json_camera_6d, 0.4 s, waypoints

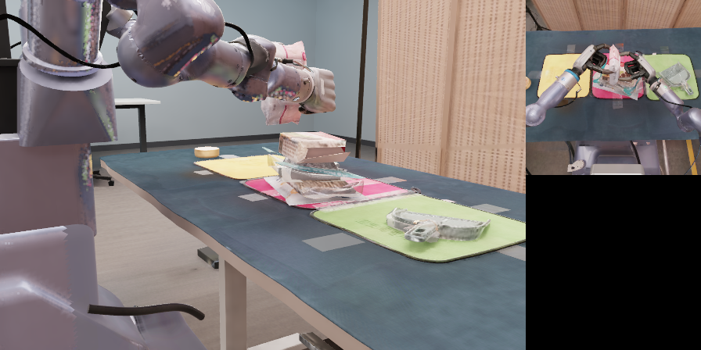R 61 -189 983, -46 -53 71, 87 -10 48, 97, tips -44 66 134, -52 153 134, -60 80 103, -62 71 73, -74 69 56. L 45 -241 1001, 49 18 -85, 87 -9 48, 78, tips 3 71 138, 16 138 151, 30 78 108, 41 74 87, 54 72 71. Camera 246, 0 -98 -20
{"right": {"position": [0.061, -0.189, 0.983], "rotation": [0.184, -0.839, -0.512, 0.869, -0.104, 0.483], "gripper": 0.097, "thumb": [-0.044, 0.066, 0.134], "index": [-0.052, 0.153, 0.134], "middle": [-0.060, 0.080, 0.103], "ring": [-0.062, 0.071, 0.073], "little": [-0.074, 0.069, 0.056]}, "left": {"position": [0.045, -0.241, 1.001], "rotation": [-0.005, 0.979, 0.201, 0.870, -0.095, 0.484], "gripper": 0.078, "thumb": [0.003, 0.071, 0.138], "index": [0.016, 0.138, 0.151], "middle": [0.030, 0.078, 0.108], "ring": [0.041, 0.074, 0.087], "little": [0.054, 0.072, 0.071]}}

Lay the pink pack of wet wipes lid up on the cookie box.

{"right": {"position": [0.052, -0.191, 0.998], "rotation": [0.186, -0.840, -0.509, 0.868, -0.102, 0.485], "gripper": 0.103, "thumb": [-0.043, 0.066, 0.133], "index": [-0.052, 0.153, 0.134], "middle": [-0.059, 0.080, 0.103], "ring": [-0.062, 0.071, 0.073], "little": [-0.074, 0.069, 0.056]}, "left": {"position": [0.045, -0.241, 1.001], "rotation": [-0.006, 0.980, 0.201, 0.870, -0.094, 0.484], "gripper": 0.032, "thumb": [0.003, 0.070, 0.138], "index": [0.015, 0.139, 0.151], "middle": [0.030, 0.078, 0.108], "ring": [0.041, 0.074, 0.087], "little": [0.054, 0.072, 0.071]}}
